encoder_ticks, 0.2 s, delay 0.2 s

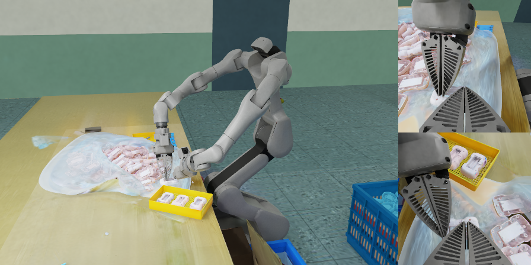R joints -3 -1 -76 -49 19 -44 52, 580 154 33, 6 44 -90, 99 -14 0, 3. L joints -10 46 139 -54 -77 -36 -56, 531 159 32, 9 -80 -60, -99 -11 -1, 0. Camera 964 1688 839, -32 -88 -34, -94 34 0
2009,2037,1181,1485,2259,1553,2643,3,1936,2572,3624,1434,1168,1640,1415,0

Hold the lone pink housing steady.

2009,2041,1179,1492,2257,1557,2643,3,1936,2571,3626,1434,1169,1643,1415,0
